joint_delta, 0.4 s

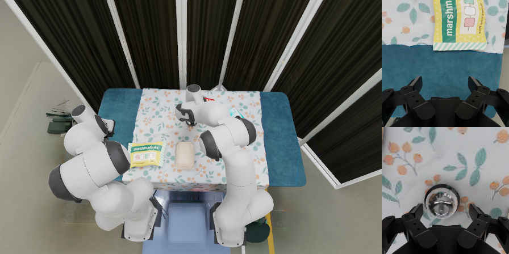R joints 25 35 -3 -106 3 140 63, 595 -9 50, -1 0 -100, -100 -5 1, 85. L joints 45 -6 -12 -148 -12 138 83, 363 461 142, 0 -13 -99, -100 -5 0, 85. Camera -104 -12 1237, 47 1 -88, 5 -100 2

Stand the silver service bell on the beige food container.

R498534502524502511498499 L500500500500500500500501
